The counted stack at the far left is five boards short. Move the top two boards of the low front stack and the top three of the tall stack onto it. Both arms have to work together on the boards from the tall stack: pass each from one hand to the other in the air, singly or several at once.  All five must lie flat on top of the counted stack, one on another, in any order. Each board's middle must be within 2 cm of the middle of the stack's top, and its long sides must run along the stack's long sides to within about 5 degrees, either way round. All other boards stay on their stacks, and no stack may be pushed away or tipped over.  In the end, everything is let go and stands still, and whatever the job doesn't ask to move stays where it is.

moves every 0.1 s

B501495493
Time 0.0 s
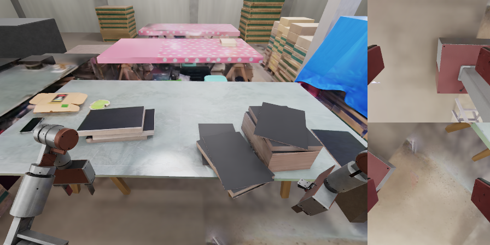C536 R604652333500597525578484561085e639640275 L394666352503600496600497500084e386642293 E500537

R499498502 B502490488
R499498502 L500502499 B503485484
B503482481
R500498501 B504481479
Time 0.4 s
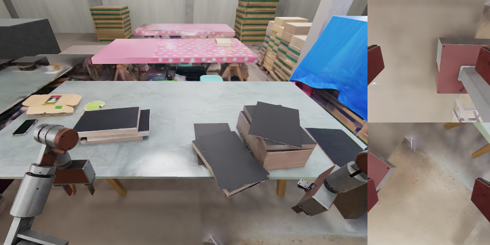C537 R606650339500597525577484561085e641639281 L395664355503600496600497501084e388640296 E500537

B504481479
B504481479
B504480479
B504480478
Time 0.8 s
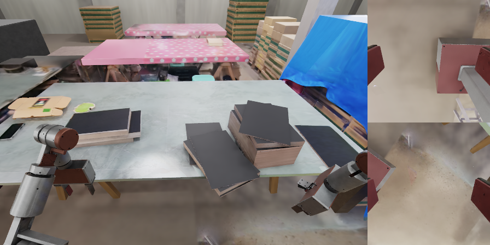C536 R608653330500597525577484562085e643642272 L398667346503600496600497502084e390643287 E500537

B504480478
B504480478
B504481479
B504481479
